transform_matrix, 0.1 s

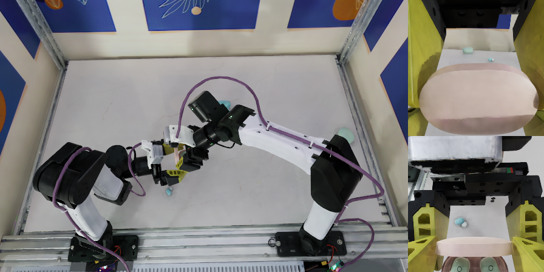R 219 77 173, -10 71 -70, 99 13 -1, 60. L 222 68 139, 15 -99 0, -99 -15 1, 73. Camera -179 -1 959, 51 0 -86, -2 -100 -2
right matrix: -0.086 0.991 -0.100 0.219 0.697 0.131 0.705 0.077 0.712 -0.009 -0.702 0.173; gripper: 0.060
left matrix: 0.010 -0.988 0.152 0.222 -0.001 -0.152 -0.988 0.068 1.000 0.010 -0.002 0.139; gripper: 0.073

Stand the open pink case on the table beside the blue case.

right matrix: -0.037 0.998 -0.048 0.236 0.693 0.060 0.718 0.035 0.720 -0.007 -0.694 0.180; gripper: 0.055
